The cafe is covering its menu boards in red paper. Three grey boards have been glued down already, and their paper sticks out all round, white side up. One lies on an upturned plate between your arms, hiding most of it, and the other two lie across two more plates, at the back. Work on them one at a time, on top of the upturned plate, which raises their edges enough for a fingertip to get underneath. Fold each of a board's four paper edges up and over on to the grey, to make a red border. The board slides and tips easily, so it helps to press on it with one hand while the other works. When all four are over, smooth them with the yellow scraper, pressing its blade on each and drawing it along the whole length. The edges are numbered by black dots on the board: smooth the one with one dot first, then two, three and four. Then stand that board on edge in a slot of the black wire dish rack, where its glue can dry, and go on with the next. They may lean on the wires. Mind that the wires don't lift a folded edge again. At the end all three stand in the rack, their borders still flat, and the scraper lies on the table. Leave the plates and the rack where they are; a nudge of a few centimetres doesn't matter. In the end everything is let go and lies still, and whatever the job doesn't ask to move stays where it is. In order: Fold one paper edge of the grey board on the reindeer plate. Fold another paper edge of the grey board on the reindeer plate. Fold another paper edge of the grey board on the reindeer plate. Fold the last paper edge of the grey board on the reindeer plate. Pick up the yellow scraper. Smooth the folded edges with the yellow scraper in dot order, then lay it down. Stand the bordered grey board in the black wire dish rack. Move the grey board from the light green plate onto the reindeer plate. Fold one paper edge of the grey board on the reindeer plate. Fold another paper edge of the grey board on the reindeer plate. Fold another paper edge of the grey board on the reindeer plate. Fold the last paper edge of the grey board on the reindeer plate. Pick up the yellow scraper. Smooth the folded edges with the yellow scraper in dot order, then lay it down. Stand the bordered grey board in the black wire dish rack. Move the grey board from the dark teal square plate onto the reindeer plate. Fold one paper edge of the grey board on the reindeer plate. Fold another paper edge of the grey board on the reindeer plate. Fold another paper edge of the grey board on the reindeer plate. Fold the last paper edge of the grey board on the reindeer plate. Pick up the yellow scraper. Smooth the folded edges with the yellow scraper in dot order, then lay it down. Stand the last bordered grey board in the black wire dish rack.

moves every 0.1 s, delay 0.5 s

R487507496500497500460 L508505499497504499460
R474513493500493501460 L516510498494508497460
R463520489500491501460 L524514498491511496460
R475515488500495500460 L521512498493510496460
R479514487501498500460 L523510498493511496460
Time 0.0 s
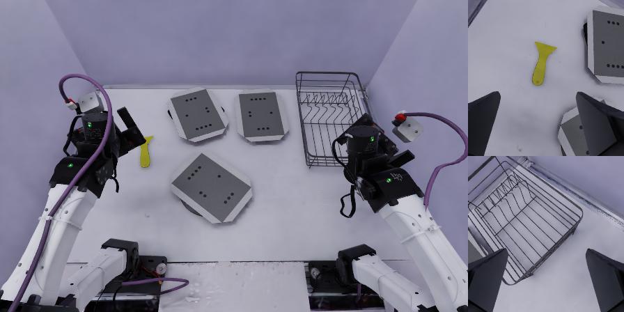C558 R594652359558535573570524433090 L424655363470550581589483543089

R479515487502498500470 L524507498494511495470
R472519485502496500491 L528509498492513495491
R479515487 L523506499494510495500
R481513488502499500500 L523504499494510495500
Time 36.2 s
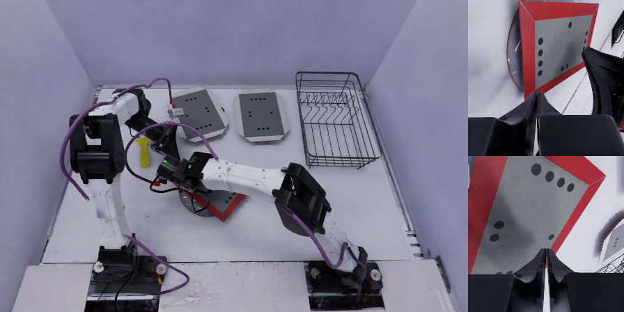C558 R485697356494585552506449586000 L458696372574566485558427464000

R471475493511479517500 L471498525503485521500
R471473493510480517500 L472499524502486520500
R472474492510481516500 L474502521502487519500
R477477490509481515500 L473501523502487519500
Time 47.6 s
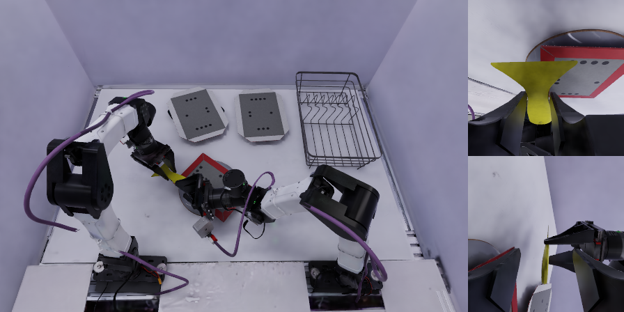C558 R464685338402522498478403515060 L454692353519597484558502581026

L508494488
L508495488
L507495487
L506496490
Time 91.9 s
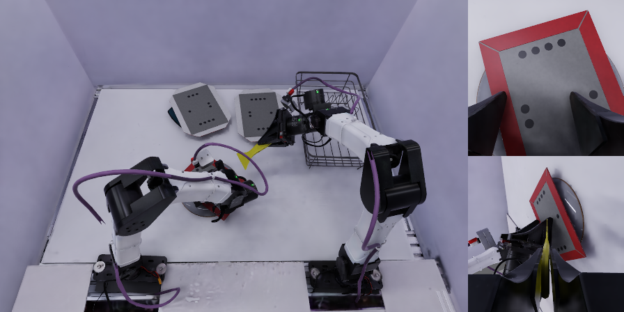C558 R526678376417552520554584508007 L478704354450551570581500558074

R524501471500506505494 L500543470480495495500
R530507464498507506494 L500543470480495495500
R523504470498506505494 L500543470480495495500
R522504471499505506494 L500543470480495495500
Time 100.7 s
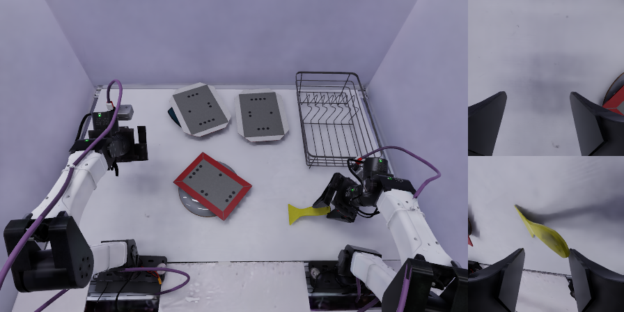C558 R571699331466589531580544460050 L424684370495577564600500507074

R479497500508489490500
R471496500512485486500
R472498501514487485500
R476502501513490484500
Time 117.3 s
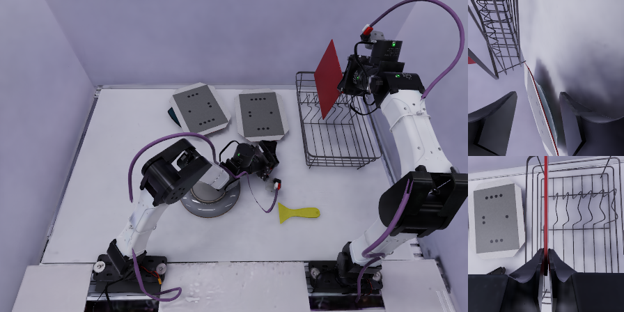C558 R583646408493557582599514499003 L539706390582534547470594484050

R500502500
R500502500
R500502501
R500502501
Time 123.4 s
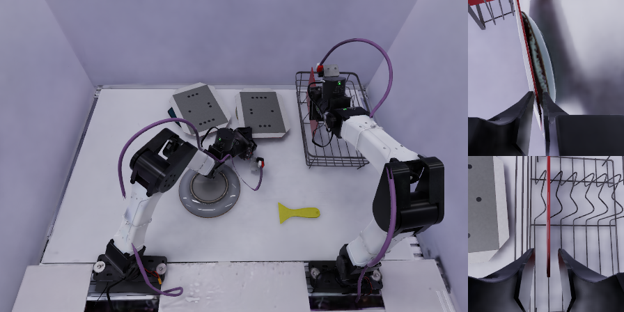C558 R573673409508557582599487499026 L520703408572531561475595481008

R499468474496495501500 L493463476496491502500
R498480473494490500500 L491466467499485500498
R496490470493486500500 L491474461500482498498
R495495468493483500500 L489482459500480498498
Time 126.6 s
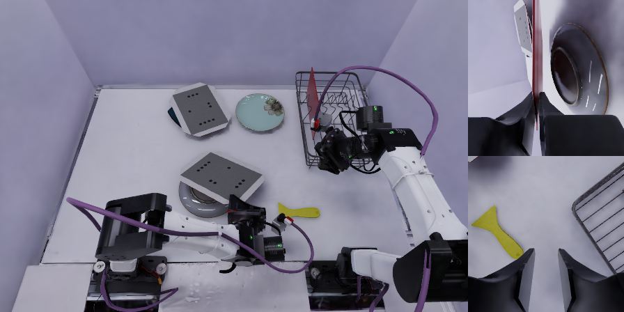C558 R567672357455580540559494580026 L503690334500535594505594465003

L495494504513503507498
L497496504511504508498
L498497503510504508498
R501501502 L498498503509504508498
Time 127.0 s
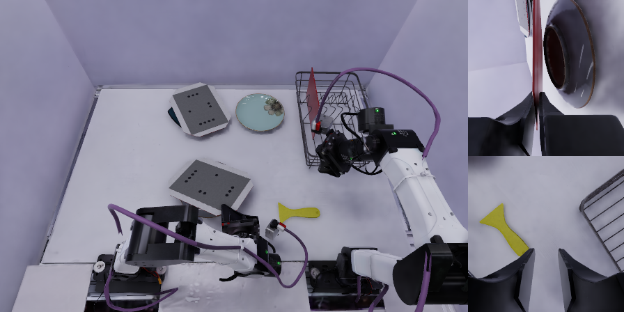C558 R566672353451579537558498581026 L497695330490528596507596473003

R501501502 L498500503508504508498
R501501502 L498501502507504508498
R501501502 L498502502506503507498
L497503502506503507498
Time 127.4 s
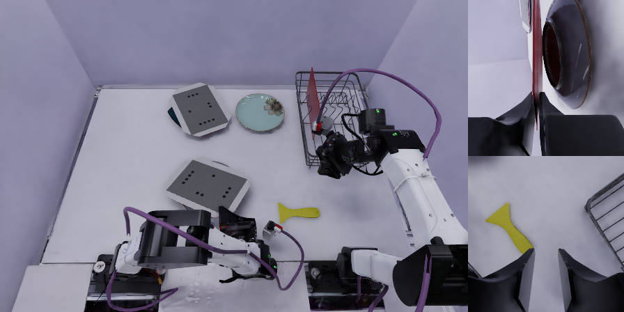C558 R565672353450579535558500581026 L496697330490524597508597477003

R501500502 L496502501505503507498
L496501501505503506498
L496500501504502506498
L495500501504502506498
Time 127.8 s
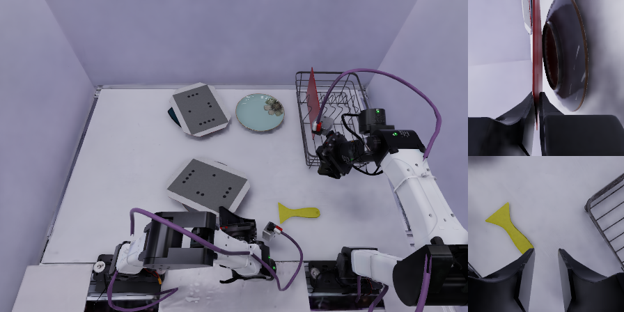C558 R565672353450579535558500581026 L497698331491521597506598479003

L495500501504502507498
L495500500504502507498
L495499500504502506498
L495498500503501505498
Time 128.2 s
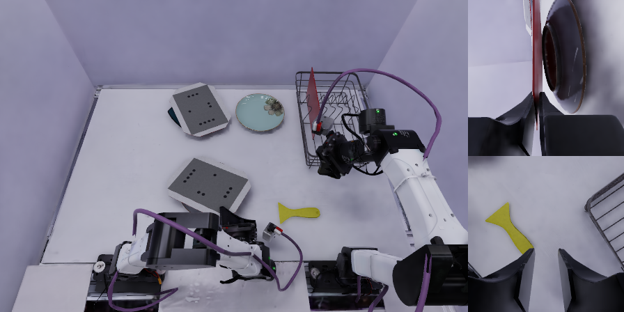C558 R565672353450579535558500581026 L497699331491520598506598481003

L496496501502501504498
L497495501502501503498
L498495501501501503498
L500494501501501503498
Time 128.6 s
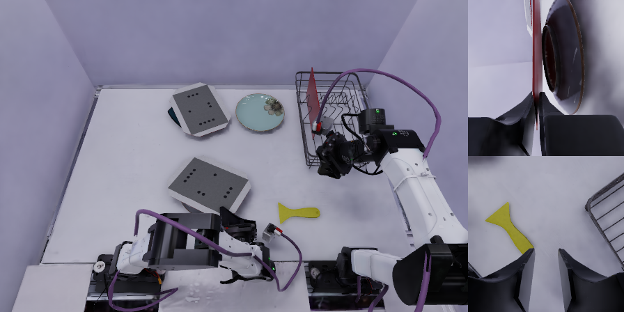C558 R566672353450579535558500581026 L497700331492518598504598482003

L501494501
L501494501
L501495501
L502495501
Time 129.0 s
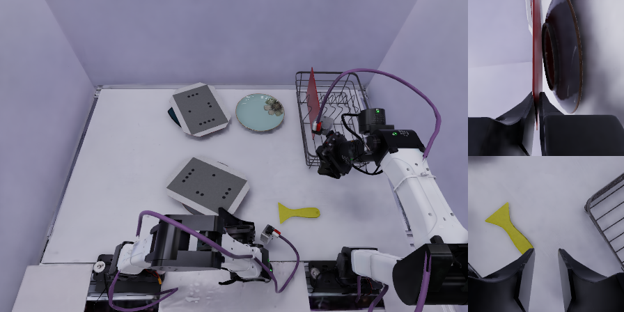C558 R566672353450579535558500581026 L496701331492518598503598483003

L502496501
L502496501
L502496501
L502497501
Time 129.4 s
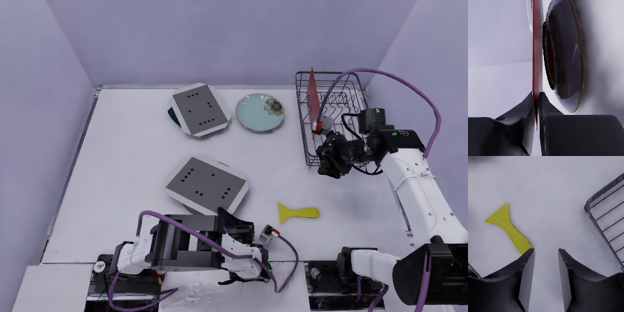C558 R566672353450579535558500581026 L495700331491517598501598483003

L502497500
L501498500
L501498500
L501498500
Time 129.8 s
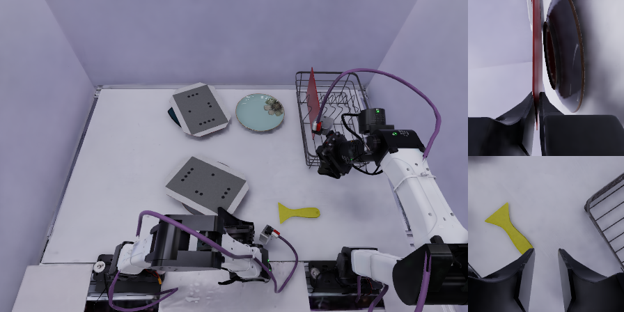C558 R566672353450579535558500581026 L495700331491517598499598483003

hold
hold
hold
hold
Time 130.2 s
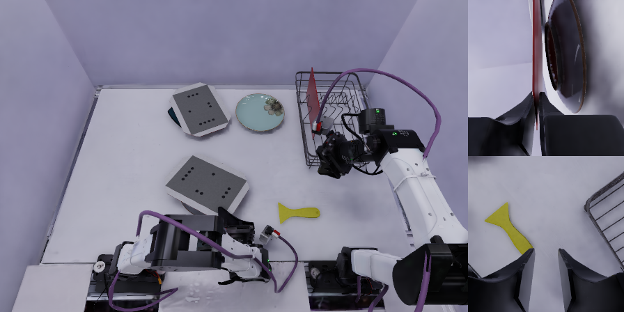C558 R566672353450579535558500581026 L496700331492517598499599483003

hold
L500501500500500499540
L500502501499500499540
L500508501496499499540
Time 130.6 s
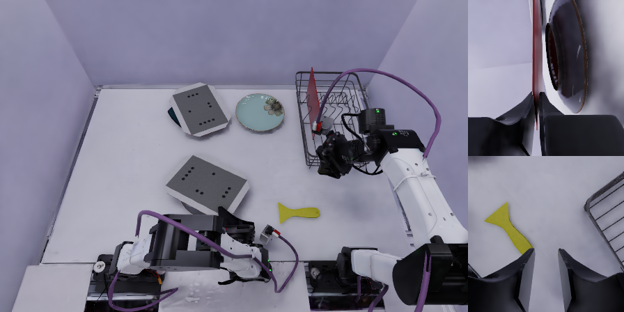C558 R566672353450579535558500581026 L496699331492517598499599483003

L499514501493499498510
L499522501490499498506
L499527501488498498500
L500525490488498497500
L501521480490497497500
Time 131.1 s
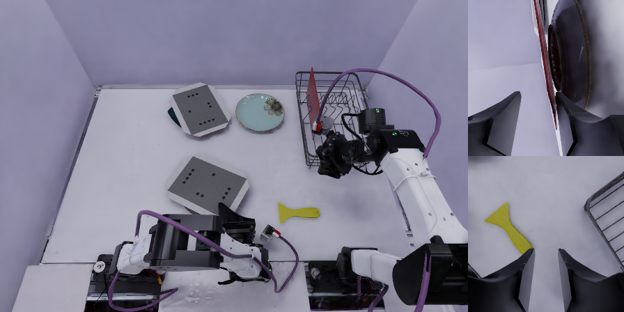C558 R566672353450579535558500581026 L496698331493515599499599484043

L500517470491497498500
L500514463493497498500
L497516462494496500500
L490516463494494502500
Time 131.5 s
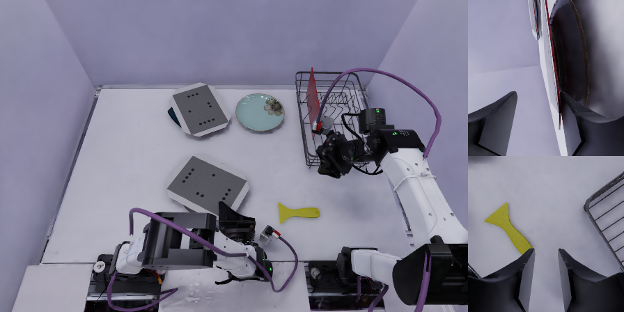C558 R566672353450579536558500581026 L496699331495518598498598482049

L487503475495493502500
L487489486495492502500
L487478494496492502500
L489471497495493501500
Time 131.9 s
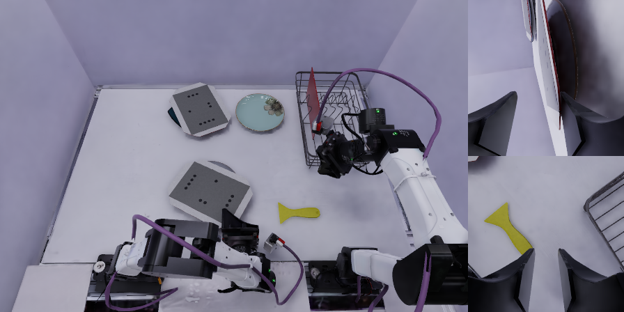C558 R566672353450579536558500581026 L500699323499522598501598478049

L491478497495493499500
L491489497495494499500
L492502497496494501500
L492509497496494501500
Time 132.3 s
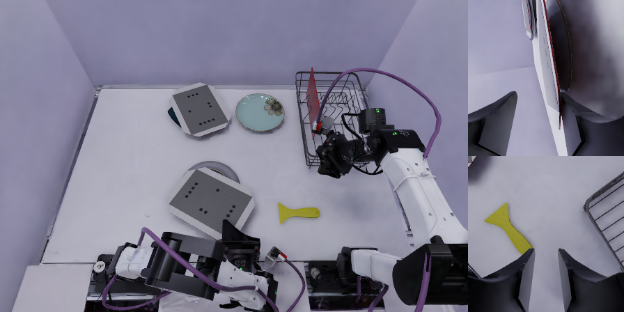C558 R566672353450579536558500581026 L500697317499522597499597478049

L492510497496494501500
L493511497495494500500
L494510497496494500500
L496509498497496501500
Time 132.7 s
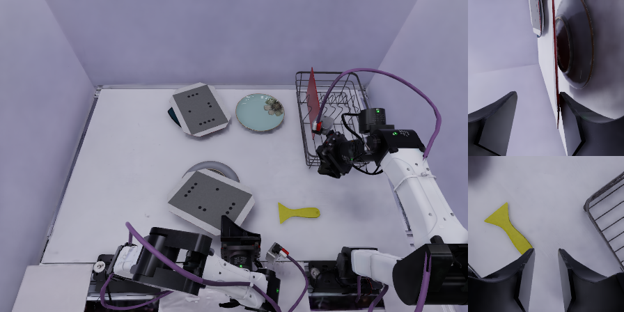C558 R566672353450579536558500581026 L499688317498523597500597477049

L498507499498497501500
L498505500
L499504501
hold
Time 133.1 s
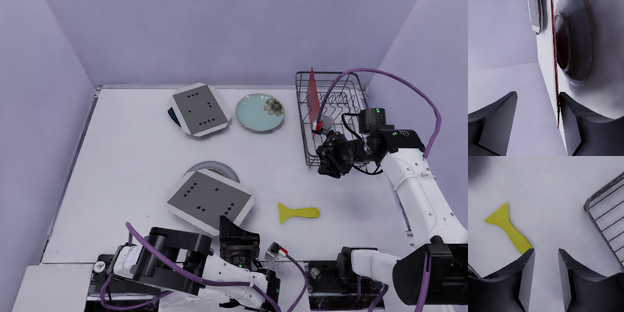C558 R566672353450579536558500581026 L498689316496524597501597476049

hold
hold
hold
R485504501498501500474 L505500504499498495460
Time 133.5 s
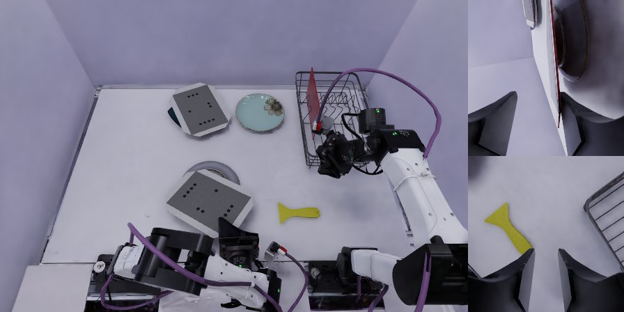C558 R566672353450579536558500581026 L497690316492527596501596473049

R470507501496501501474 L509500508498496491460
R458510502495502501484 L512501512498494487462
R453513502494503502500 L514502513497494484489
R455514503493506502500 L514502512497494483495
R457515504493507502500 L515501511497494482500
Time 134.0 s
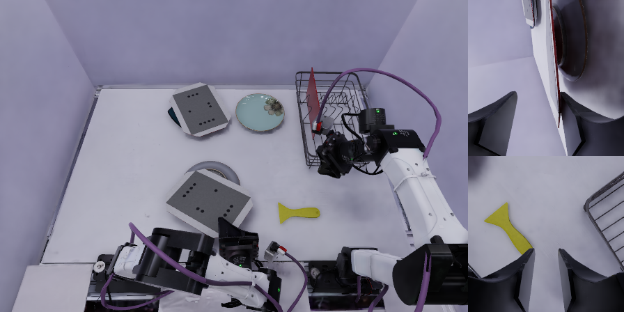C558 R566672353451579536559500581016 L497691316492527596501596473038

R456516504492507502500 L518501510496494480500
R456514504493507502500 L521502510496494477500
R455512505494507502500 L522503509495493475498
R453508507496506502500 L523504508494493473498
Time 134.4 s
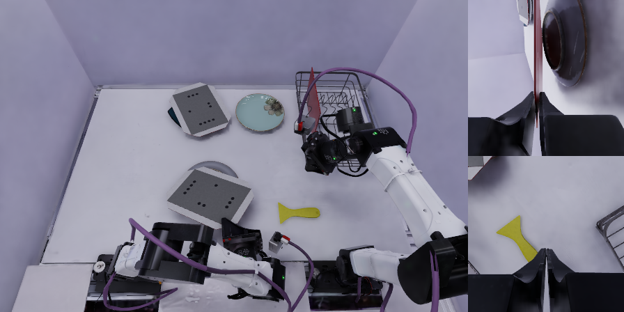C558 R552674353449580531556503583000 L499691320487529595513595472003

R452506508496506503500 L524505507494492471498
R453506507496506503500 L526506506493492469498
R453507506496506503500 L527506506493491467498
R452507505495506502500 L528506506492491466497
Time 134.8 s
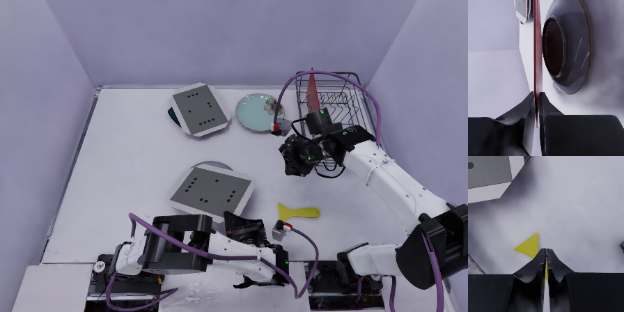C558 R538680352450583524558511581000 L501690325484531594521594473003

R452507505495505503500 L529506505492491466497
R451507505495505503500 L530505505492491465497
R452508504495505503500 L531507505492490464497
R452507503495505502500 L532509505491490463497
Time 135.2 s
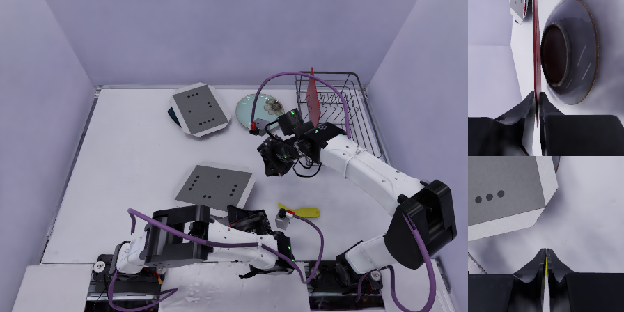C558 R525683354450584521559516579000 L504690330481533592533591474003

R451507502495505502500 L534512504490489461497
R451508501495505502500 L536515503489489459497
R454509501495504502500 L537516501489489458496
R458514500495504502500 L538524499489490459496
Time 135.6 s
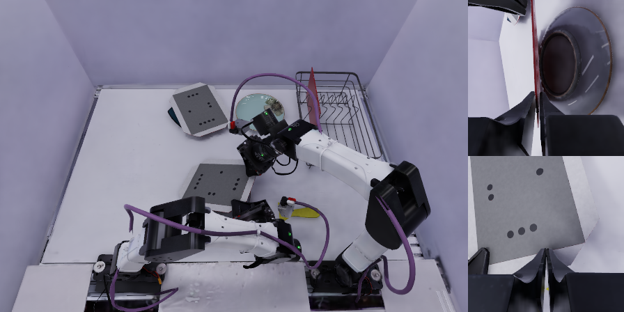C558 R512686355449584517561521577000 L506689334480535591544586476004

R463519500496504502500 L538532498489491460495
R474525498497503502500 L537545494489492463495
R483529498499502501500 L535555492489493465494
R490525499499502500500 L533565491490494468493
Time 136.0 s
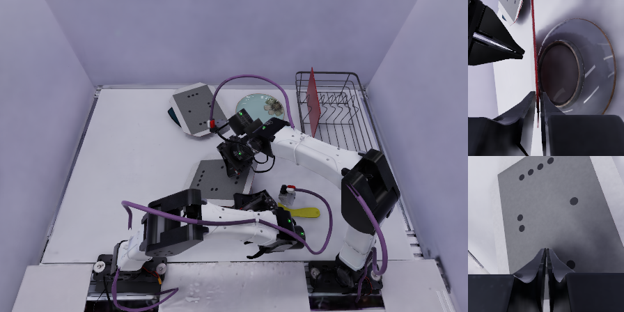C558 R496689356449585513562526574000 L508689339478537590556581480005

R495525497 L531573490490495471492
R497526495497501497500 L530563490490495472490
R499527493496501496500 L532550490490494470489
R499527493496501496500 L535540489490494467488
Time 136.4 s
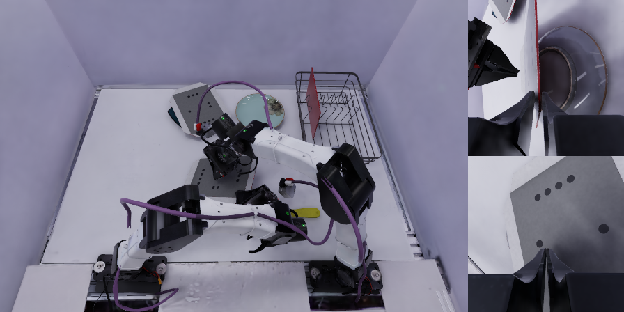C558 R487696356448585511563530571000 L510691341479540589564575481009

R499525494496501496500 L537538488490495467488
R503523492497500495500 L537538488490495467490
R509526489496500492500 L537538487490495467490
R514531486495500490500 L537538487490495467490
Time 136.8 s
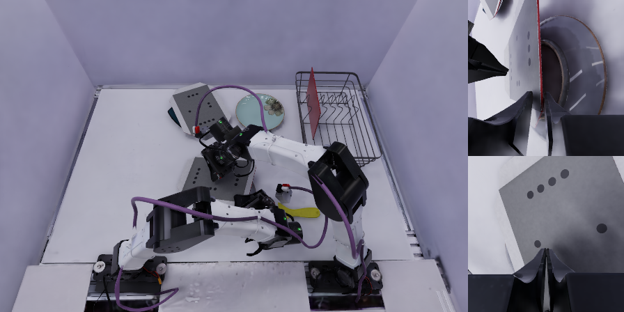C558 R486701357449585510564530570000 L508700341478539589561577481012

R517535483494500488500 L537538487490495467490
R520538482493500487500 L537538487490495467490
R520538481493500487500 L537538487490495467490
R522540480492500485500 L537537487490495467490
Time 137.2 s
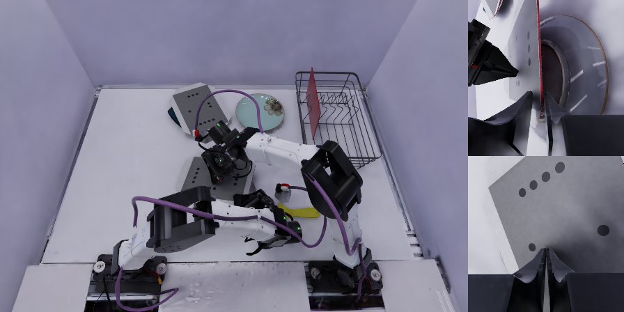C558 R486704357450586509565531570000 L508700342477539589561577482012

R524543479492500484500 L537537487490495467490
R526544478491501483500 L537537487490495467490
R528546477491501483500 L537537487490495467490
R531548476491501482500 L537537487490495467490
R532550475490501481500 L537537487490495467490
R532550475490501481500 L537537487490495467490
R532550475490501481500 L537537487490495467490
R532550475490501481500 L537537487490495467490
R532550475490501481500 L537537487490495467490
R532549475490501481500 L537537487490495467490
R531549475491501481500 L537537487490495467490
R531549476491501481500 L537537487490495467490
R531549476491501481500 L537537487490495467490
R532549475490501481500 L537526487490495467490
R531549475490501481500 L537515487490495467490
R531549476491501481500 L537515487490495467490
R531549476491501481500 L537515487490495467490
R531549476491500481500 L537515487490495467490
R532549476491501481500 L537515487490495467490
R532549476491501481500 L537515487490495467490
R532549476491501481500 L537515487490495467490
R532549476490501481500 L532504478495494467490
R532549476490501481500 L527493469500493468490
R532549476491501481500 L520485474503495469490
R533549479492501480500 L515477483506498472490
R533549485495501481500 L520479495499498473490
R534549488496501481500 L526478504492497472490
R534549489496501481500 L533486505491497473490
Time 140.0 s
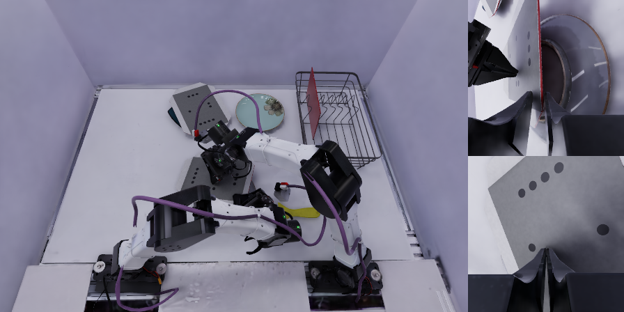C558 R486704356449586507565532569000 L507700341476540588564575483013

R535550489496501480500 L540494503492498474490
R536551487495501480500 L540505500495499475490
R535551486495501480500 L539513498497499475490
R535551485495501480500 L538519497498500475490
